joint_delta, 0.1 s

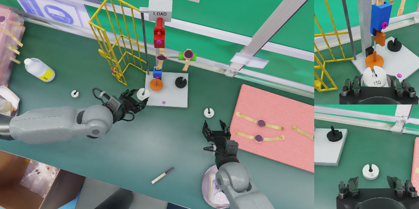R joints -23 11 -47 105 80 -10 14, 509 -324 55, 67 21 -71, 30 -95 0, 64. L joints 11 -55 48 -104 -88 30 -53, 528 -5 103, 65 -28 -71, -39 -92 0, 54. Camera 295 -137 997, 23 7 -97, 28 -96 0

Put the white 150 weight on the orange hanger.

R501500500500500499499501 L491464498524490506481459
